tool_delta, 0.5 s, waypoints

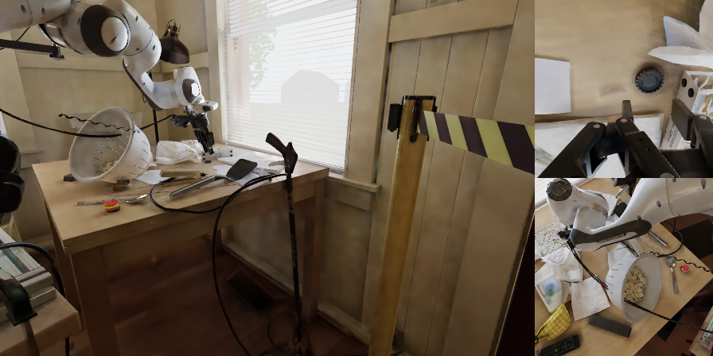R -255 230 1212, 19 97 18, -61 -3 79, 43. Camera 283, 0 28 96, 100 0 0

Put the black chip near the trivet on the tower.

R507504508503500498499
